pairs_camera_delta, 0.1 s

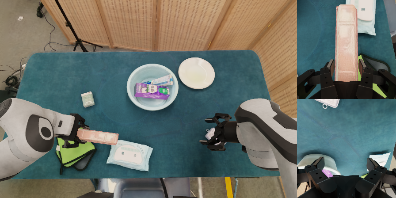R 230 132 698, -56 13 82, -36 85 -39, 85. L -274 152 728, 34 38 86, -12 92 -36, 48. Camera 856, 0 -37 -93

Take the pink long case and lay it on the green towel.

R: position x=+18 y=+6 z=+2 rotation rx=-0.5 ry=+2.4 rz=+1.4 grip=+1 | L: position x=-31 y=+5 z=+3 rotation rx=-0.4 ry=+0.1 rz=+0.4 grip=-40
